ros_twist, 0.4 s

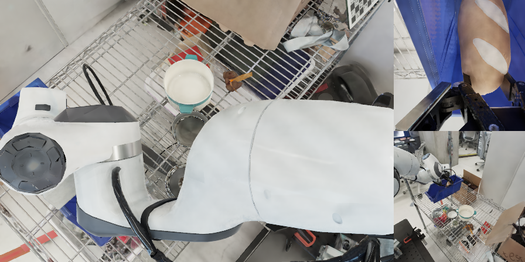R 799 387 122, 56 -2 -83, 0 100 -2, 42. Camera 417 325 748, 25 -24 -94, -70 -71 0

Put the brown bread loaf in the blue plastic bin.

twist: {linear: {x: 0.000, y: -0.001, z: -0.010}, angular: {x: 0.00, y: 0.00, z: -0.01}}
gripper: {position: 0.003}
